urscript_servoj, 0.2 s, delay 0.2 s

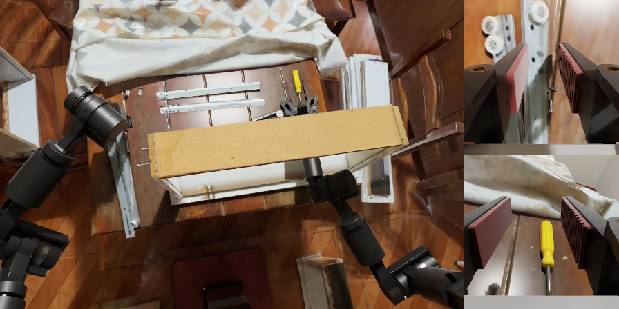R joints -89 96 91 -110 -39 43 32, 672 -280 83, 96 -11 -26, -3 -96 26, 44. L joints 26 78 -61 -63 -39 99 -53, 613 269 41, 18 2 -98, 9 -100 0, 26. Camera 259 60 994, 23 -12 -97, -15 -99 8
servoj([-1.5527, 1.6809, 1.5830, -1.9212, -0.6727, 0.7511, 0.5658]) # right
rq_move(125) # right
servoj([0.4561, 1.3669, -1.0717, -1.0924, -0.6720, 1.7289, -0.9198]) # left
rq_move(176) # left

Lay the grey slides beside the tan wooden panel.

rq_move(119) # right
servoj([0.4876, 1.3789, -1.0627, -1.0788, -0.6542, 1.6873, -0.9173]) # left
rq_move(180) # left
